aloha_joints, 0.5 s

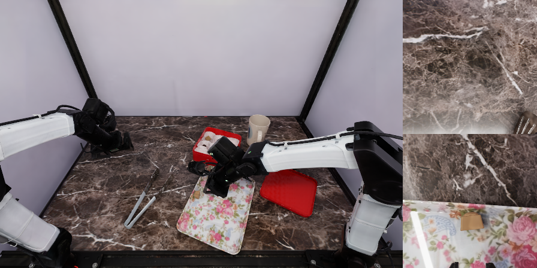R joints 61 104 68 -22 -7 -12, 216 -12 73, 16 50 -85, 95 -31 0, 21. L joints -9 86 64 -42 7 -22, 347 322 123, 39 -19 -90, 13 -96 26, 95. Camera -171 11 658, 76 0 -65, 0 -100 0
[-0.160, 1.508, 1.115, -0.738, 0.120, -0.378, 1.00, 1.069, 1.818, 1.187, -0.392, -0.125, -0.207, 0.22]

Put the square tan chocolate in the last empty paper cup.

[-0.160, 1.508, 1.115, -0.738, 0.120, -0.378, 1.00, 1.079, 1.916, 1.207, -0.325, -0.120, -0.200, 0.47]
